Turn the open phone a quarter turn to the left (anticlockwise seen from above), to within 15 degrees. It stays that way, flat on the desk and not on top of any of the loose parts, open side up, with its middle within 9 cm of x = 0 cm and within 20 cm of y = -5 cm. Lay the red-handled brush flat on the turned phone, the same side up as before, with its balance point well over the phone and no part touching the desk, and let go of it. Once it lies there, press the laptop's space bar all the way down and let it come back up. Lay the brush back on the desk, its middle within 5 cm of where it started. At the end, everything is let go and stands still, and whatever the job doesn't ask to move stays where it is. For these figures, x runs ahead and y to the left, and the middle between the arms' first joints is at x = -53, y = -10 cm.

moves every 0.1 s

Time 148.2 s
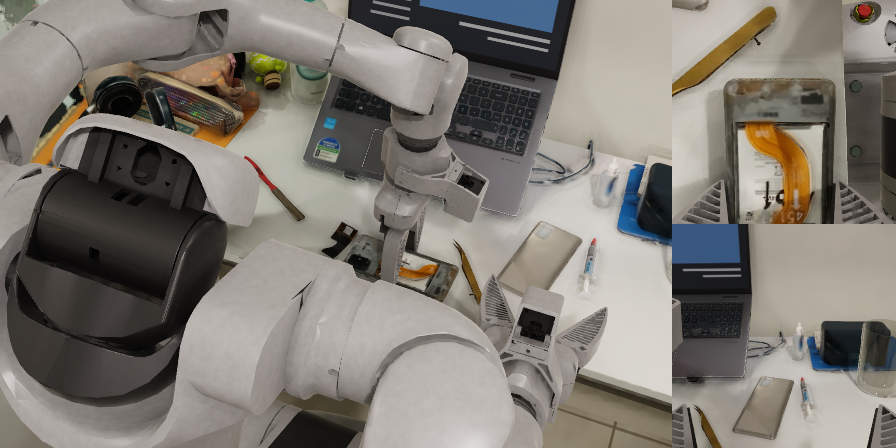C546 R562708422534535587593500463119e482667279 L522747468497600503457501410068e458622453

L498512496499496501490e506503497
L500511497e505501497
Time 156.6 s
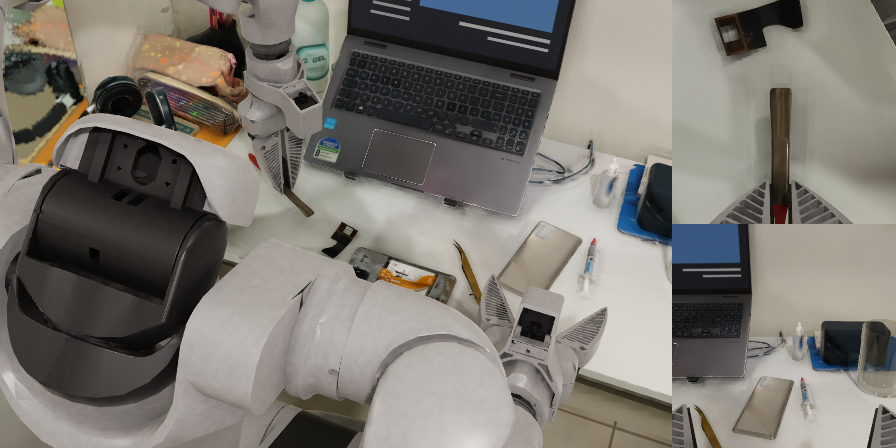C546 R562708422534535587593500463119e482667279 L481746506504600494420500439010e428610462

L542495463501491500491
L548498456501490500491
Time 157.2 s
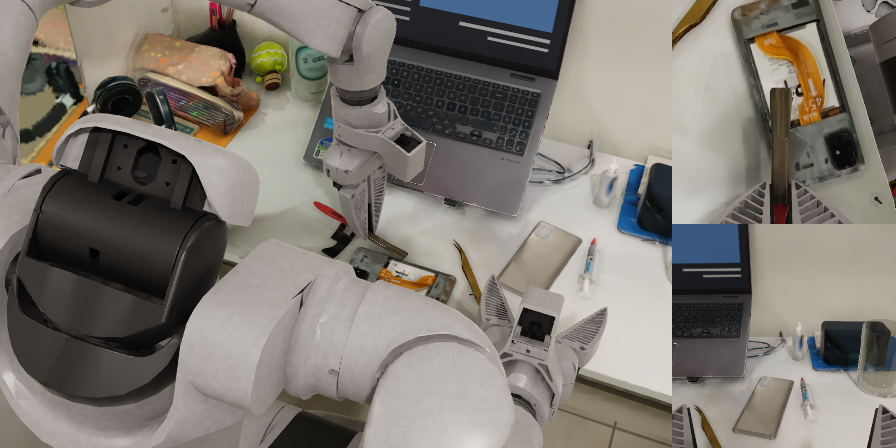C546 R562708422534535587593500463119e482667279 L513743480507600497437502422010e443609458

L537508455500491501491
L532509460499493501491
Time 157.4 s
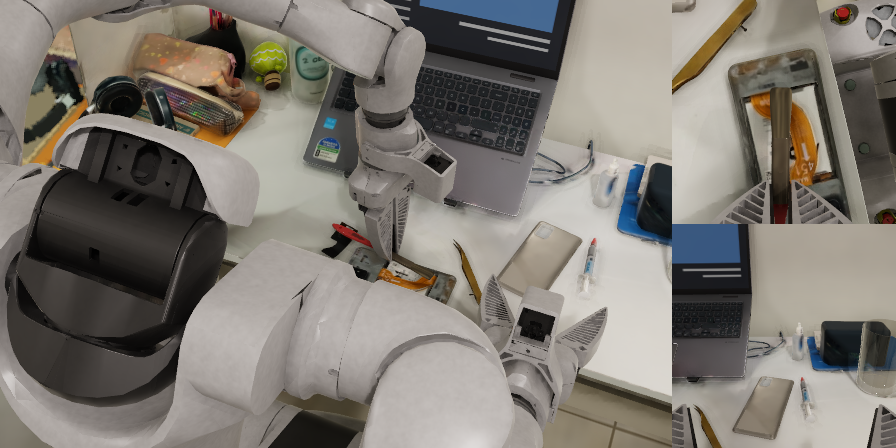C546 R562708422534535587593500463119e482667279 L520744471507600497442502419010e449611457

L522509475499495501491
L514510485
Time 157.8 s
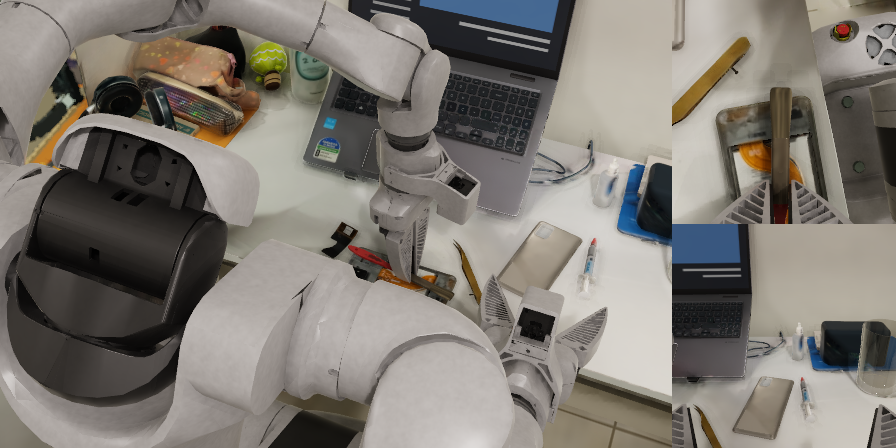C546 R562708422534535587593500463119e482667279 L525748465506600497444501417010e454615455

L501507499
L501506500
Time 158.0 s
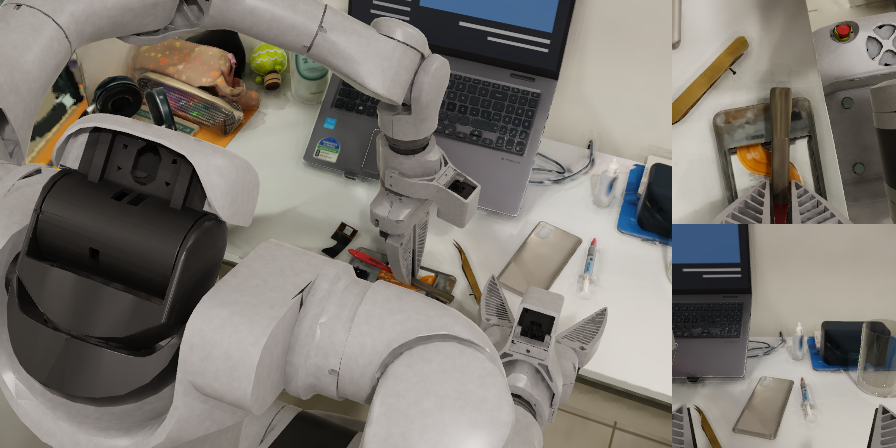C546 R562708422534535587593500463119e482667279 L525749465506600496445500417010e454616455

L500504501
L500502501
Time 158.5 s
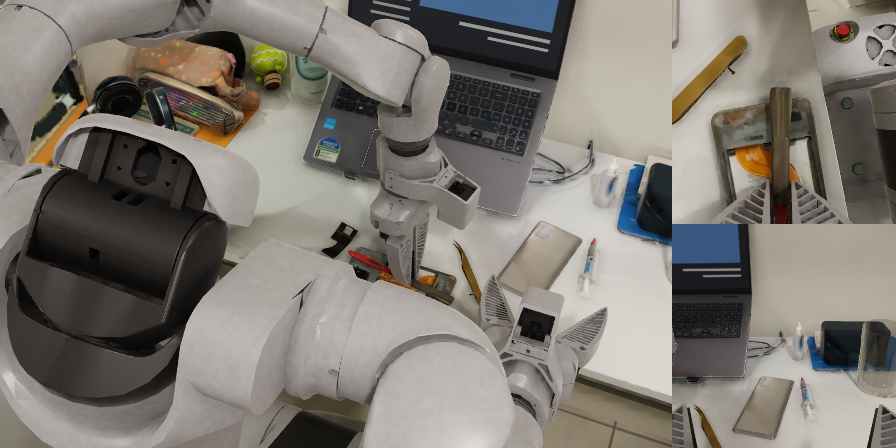C546 R562708422534535587593500463119e482667279 L525750465506600496445500417010e454616455

L500500501501499500516
L500499498500500500513
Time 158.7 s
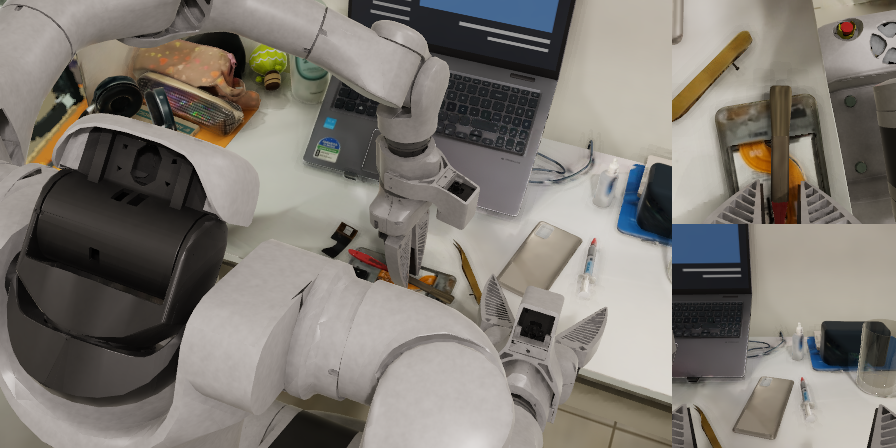C546 R562708422534535587593500463119e482667279 L525750466506600497445501416022e455616455

L501499498
L501493499
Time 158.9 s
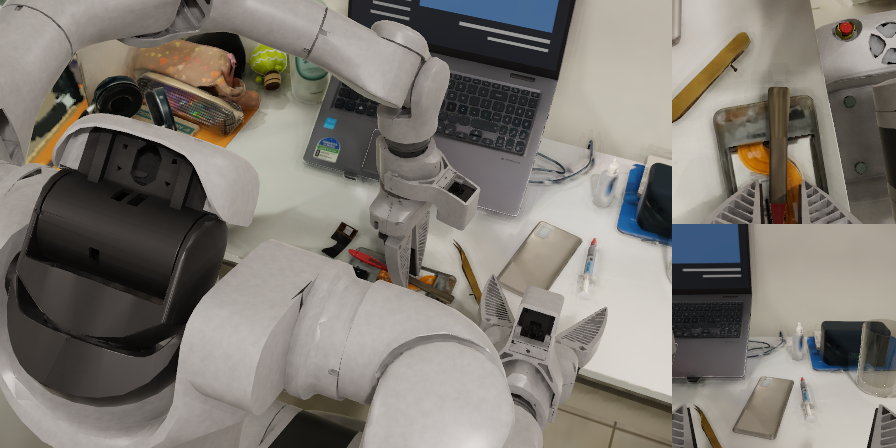C546 R562708422534535587593500463119e482667279 L525750465506600497445501417023e454616455

L501488499
L500477506501499500500
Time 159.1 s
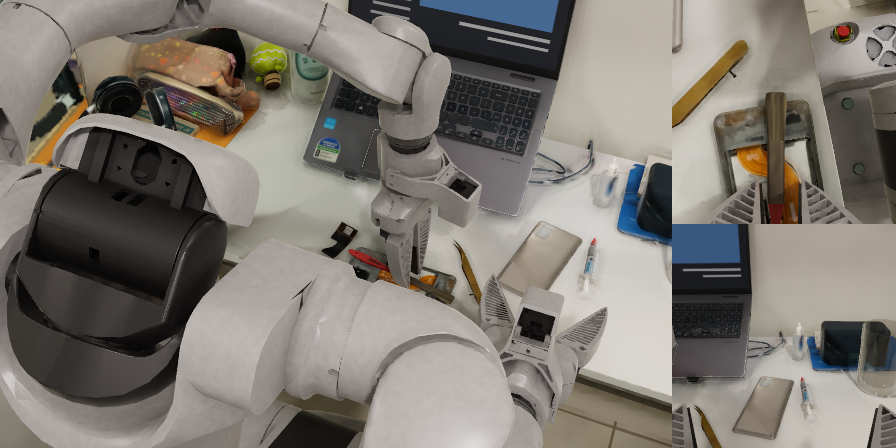C546 R562708422534535587593500463119e482667279 L526747465506600497445501417023e454614455

L499469512502498499500
L501465527506497497477
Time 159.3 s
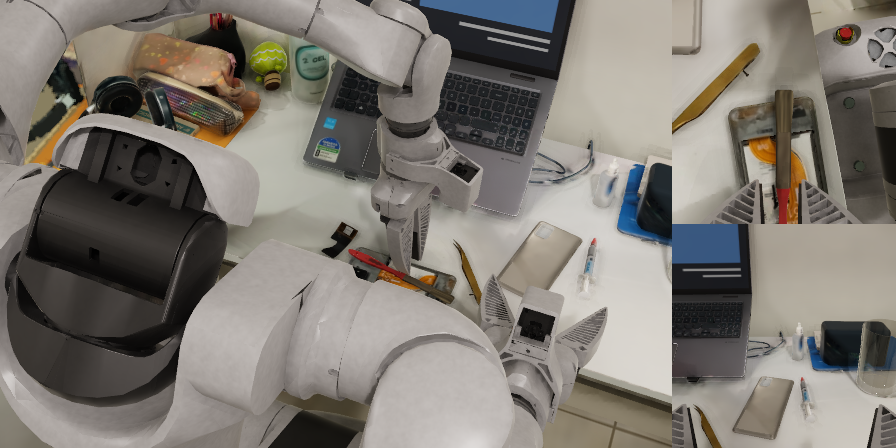C546 R562708422534535587593500463119e482667279 L526741468507600499446503416015e452610455

L500465539509496497477
L500472552512495496494
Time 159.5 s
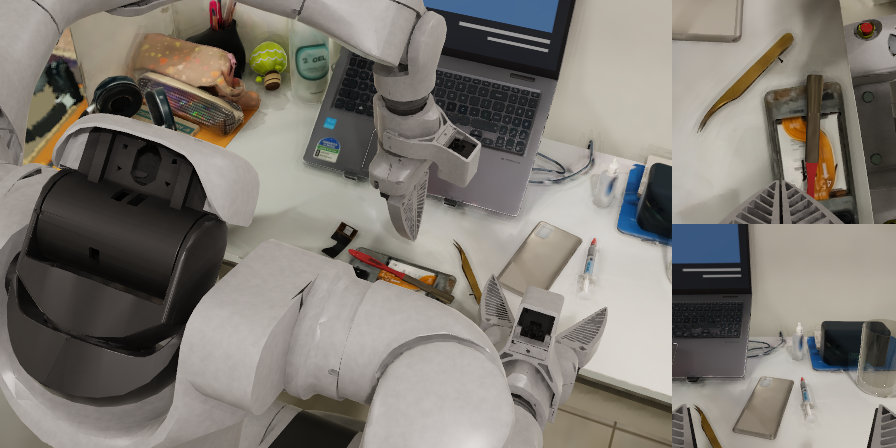C546 R562708422534535587593500463119e482667279 L526735476509599506448510415000e450607455

L501479561514495494500
L500488568515494494500e483507509
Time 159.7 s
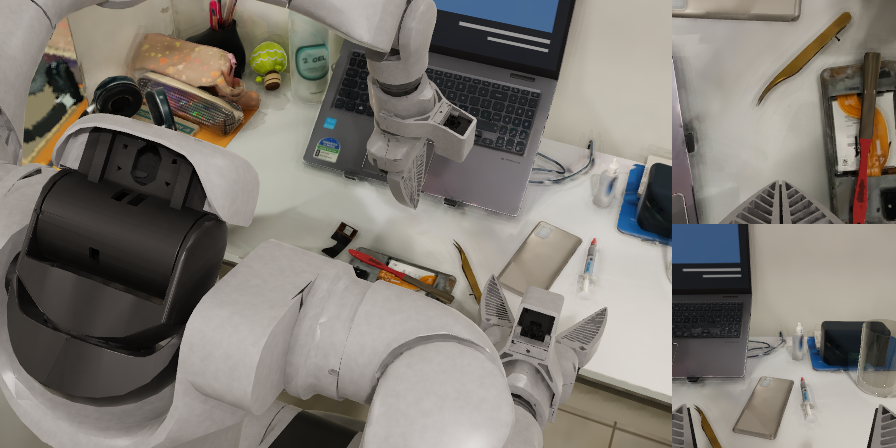C546 R562708422534535587593500463119e482667279 L527731489514598517452521415000e447606456

L500495571516493494500e486515510
L497503569515492494500
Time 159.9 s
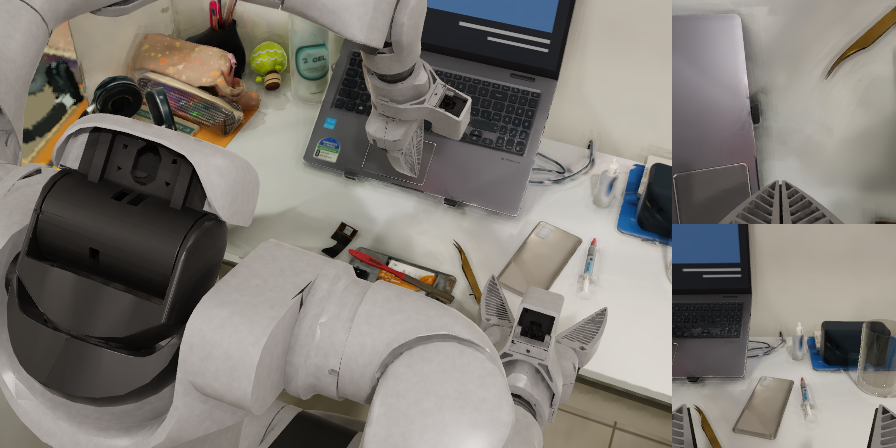C546 R562708422534535587593500463119e482667279 L527730503517594528457533416000e445609458

L497502568515493493500
L498501564515493494500
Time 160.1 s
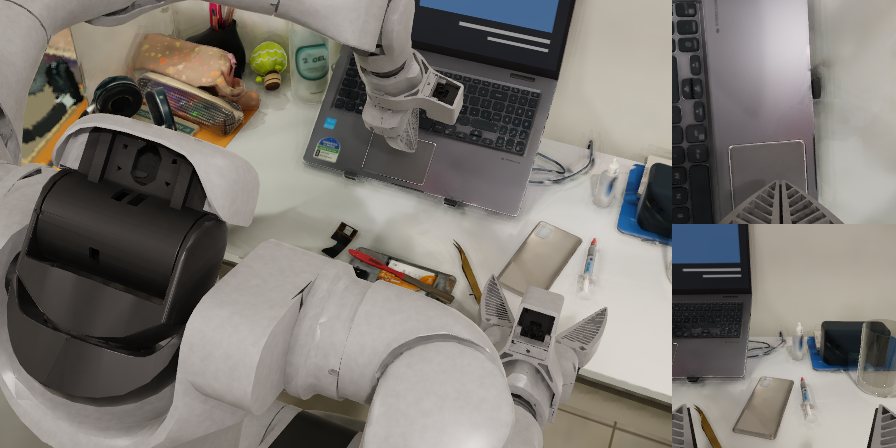C546 R562708422534535587593500463119e482667279 L527730514520591537461542418000e443612459

L498502559513494495500
L499502548511495496500
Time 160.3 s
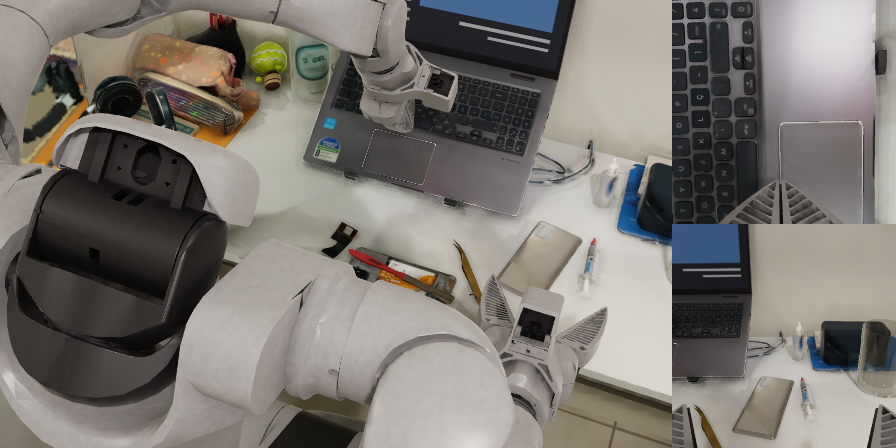C546 R562708422534535587593500463119e482667279 L527730529521585549468553422000e443616460

L500503539509496496500
L501506523505498497500
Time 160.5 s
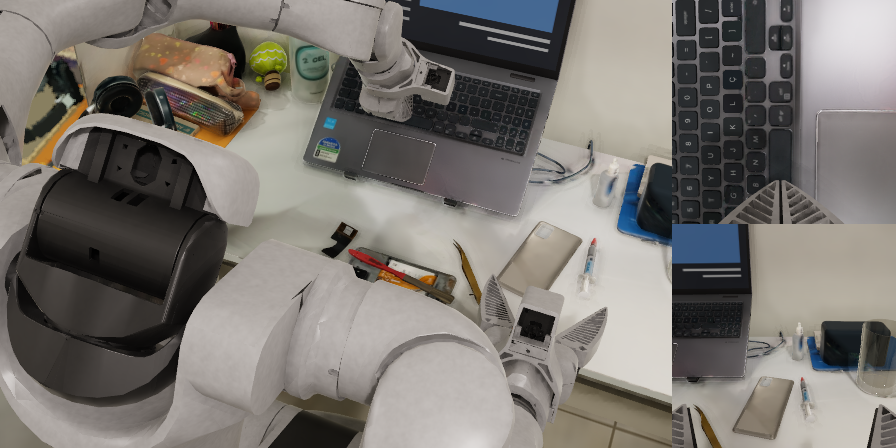C546 R562708422534535587593500463119e482667279 L527730536522581554471558424000e444619460

L500508511
L501506505
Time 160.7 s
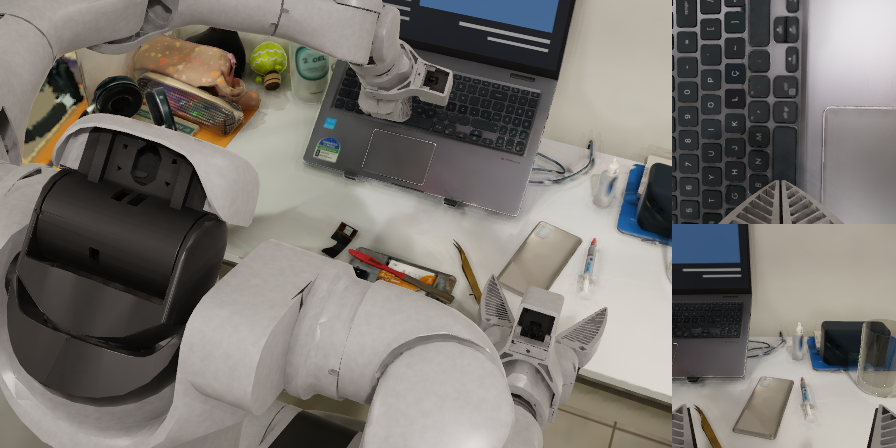C546 R562708422534535587593500463119e482667279 L527732538522581554472559424000e444621460

L501505503
L500503501
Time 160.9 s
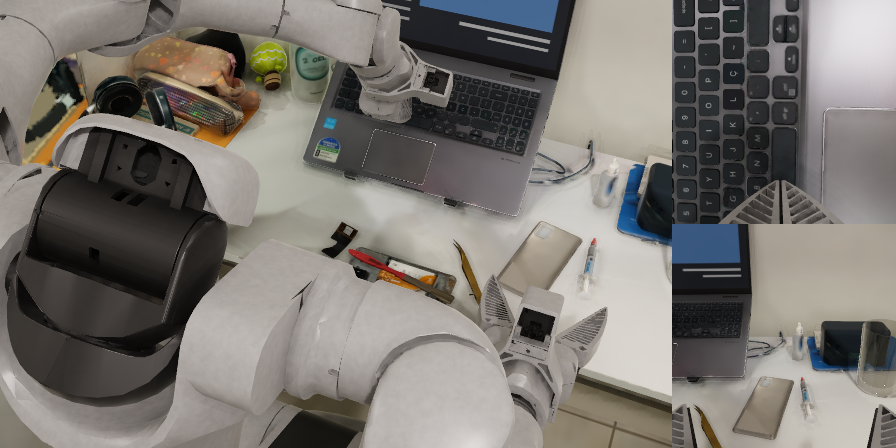C546 R562708422534535587593500463119e482667279 L527733538523581554472559424000e444621460

hold
hold
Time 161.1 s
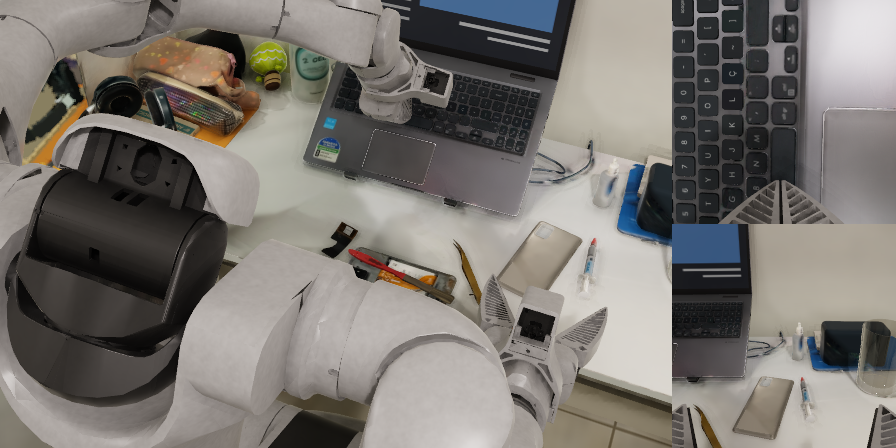C546 R562708422534535587593500463119e482667279 L527733538523581554472559424000e444621460

hold
L500502503
L501504504
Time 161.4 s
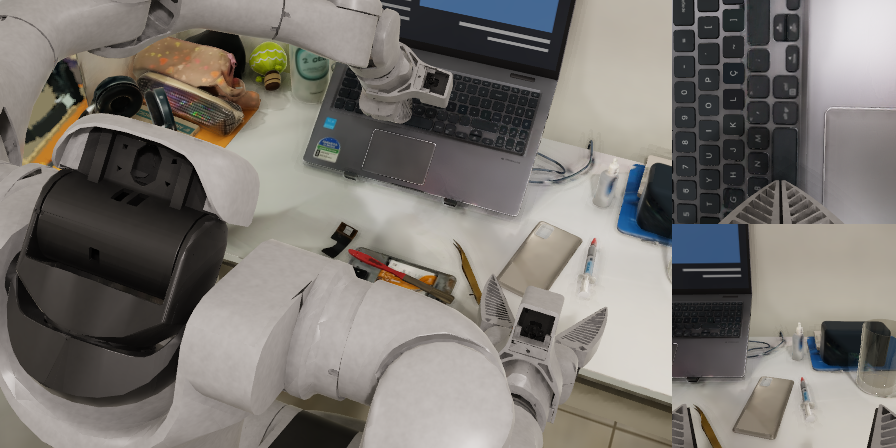C546 R562708422534535587593500463119e482667279 L527733538523581554472559424000e444622460

L500503503
L500504501
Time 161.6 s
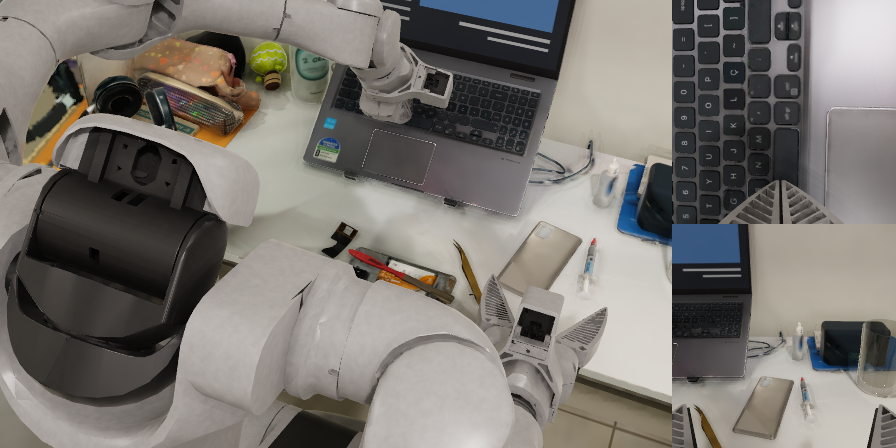C546 R562708422534535587593500463119e482667279 L527734539523581554472559424000e445622460

L500505502
L500505501
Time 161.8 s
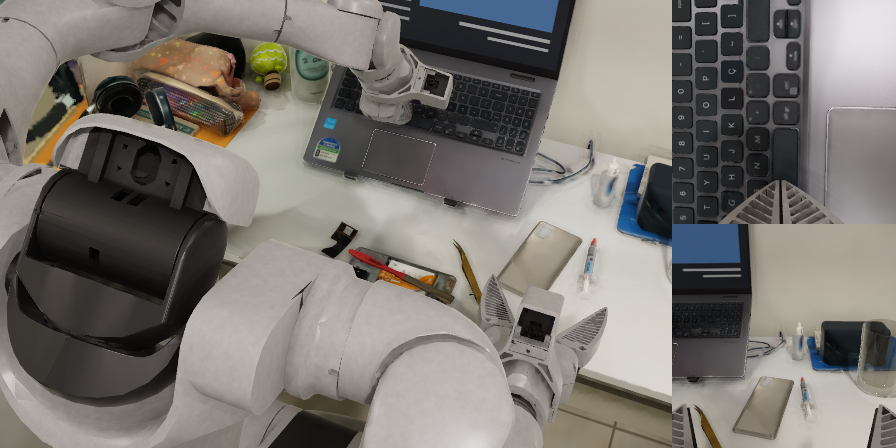C546 R562708422534535587593500463119e482667279 L527734539523581555472559424000e445623460

L500504500
L500504501
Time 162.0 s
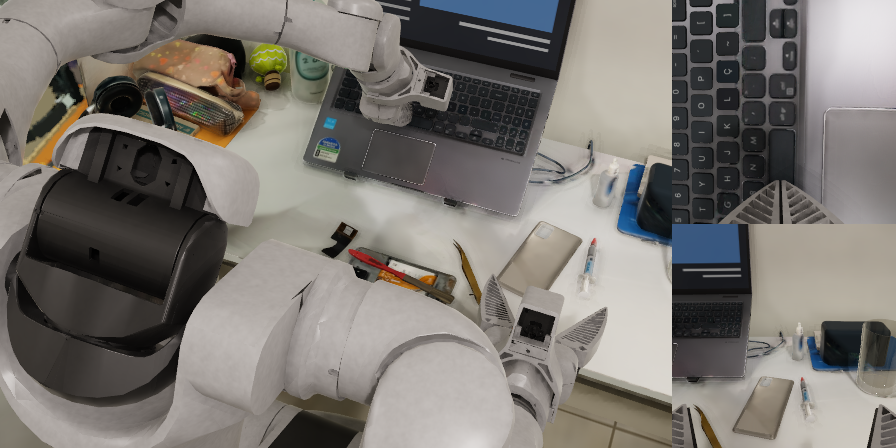C546 R562708422534535587593500463119e482667279 L527735539523581554472559424000e445623460

L500503501
L500502501
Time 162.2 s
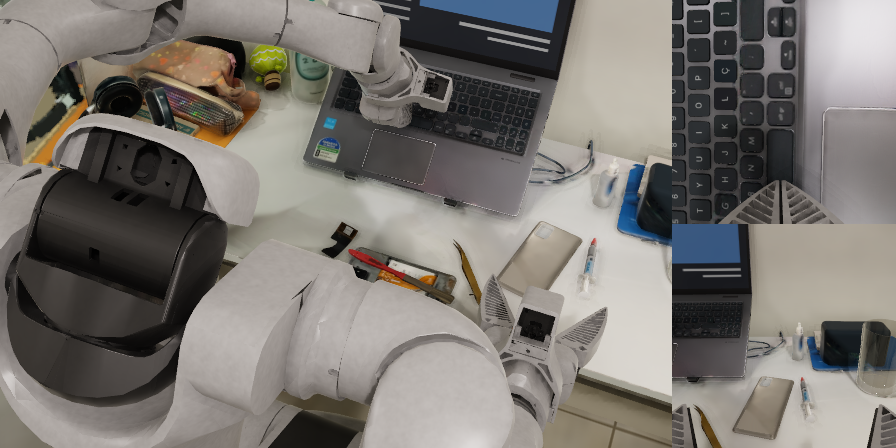C546 R562708422534535587593500463119e482667279 L527736539523581554472559424000e446624460

L500502501
L500502501
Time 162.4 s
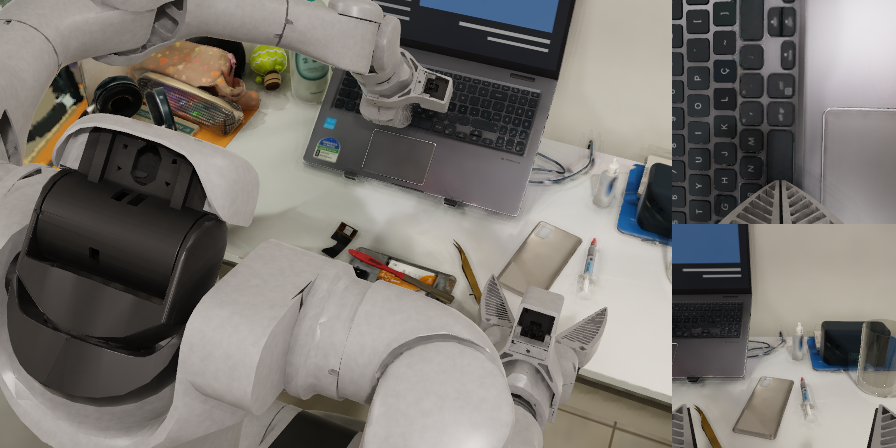C546 R562708422534535587593500463119e482667279 L527736539523581554472559424000e446624459

hold
L500502501
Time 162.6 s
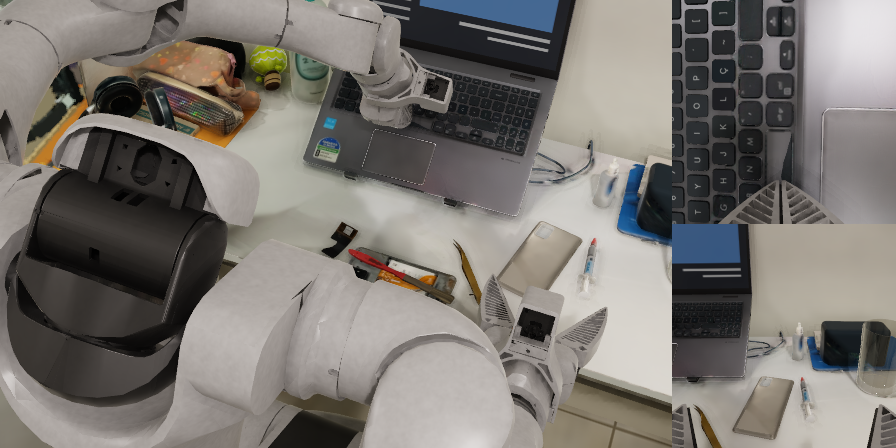C546 R562708422534535587593500463119e482667279 L527736539523581554472559424000e446624459

L500500500
hold
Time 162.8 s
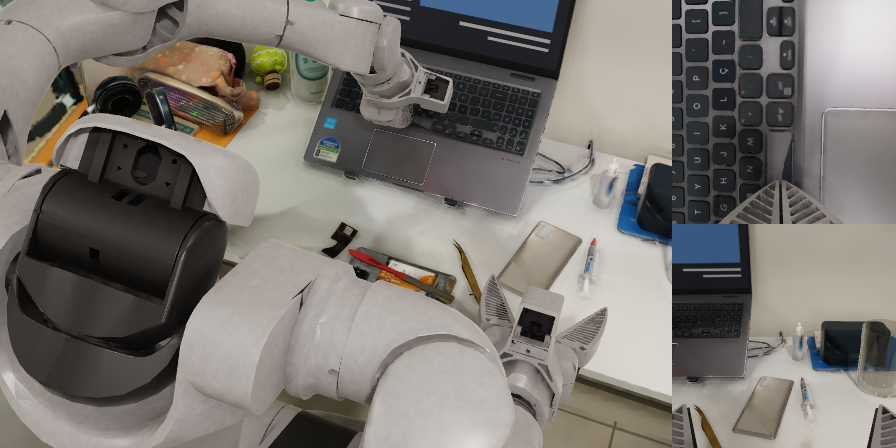C546 R562708422534535587593500463119e482667279 L528736539523581554472559424000e446624459

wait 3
L499494501
L499488501
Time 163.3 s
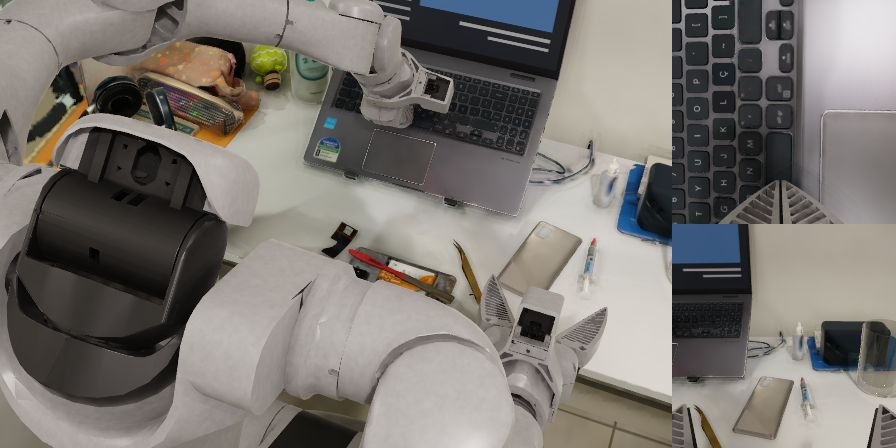C546 R562708422534535587593500463119e482667279 L528735539523581554471559424000e446623459

L499483496499500500500
L499482490497500501500
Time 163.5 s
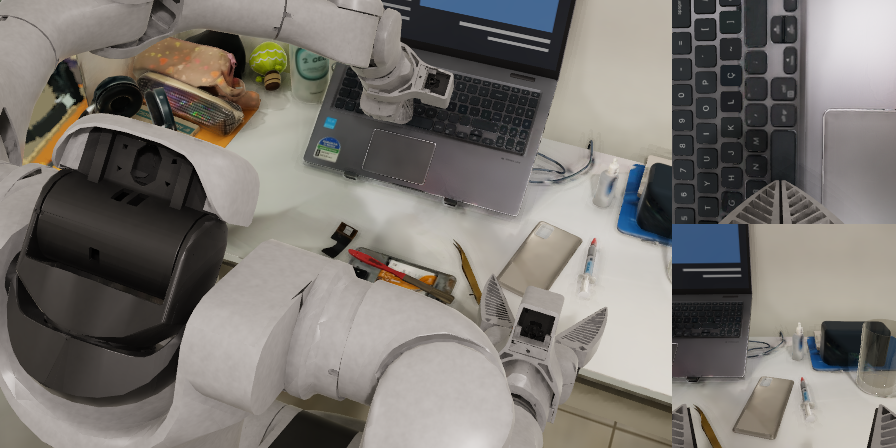C546 R562708422534535587593500463119e482667279 L528733538523581554471558424000e445622460

L498488476494502502525
L498493463492503503525
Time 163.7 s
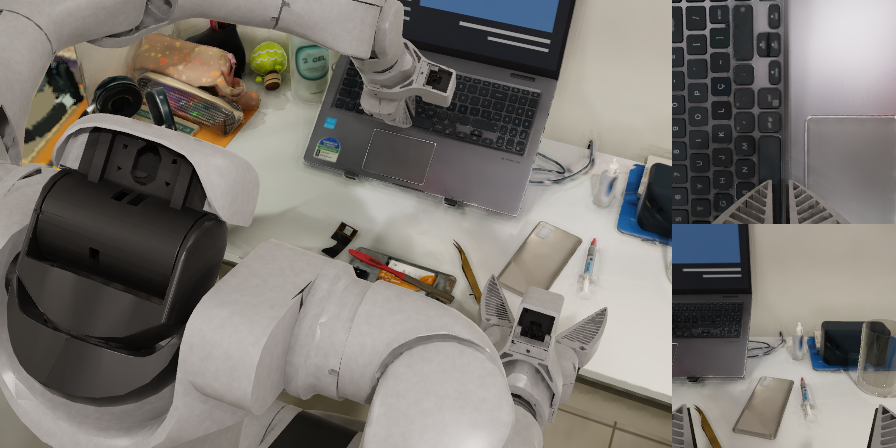C546 R562708422534535587593500463119e482667279 L528731534522584550469555422007e444619460

L496497449489504505518
L496497441486505507500
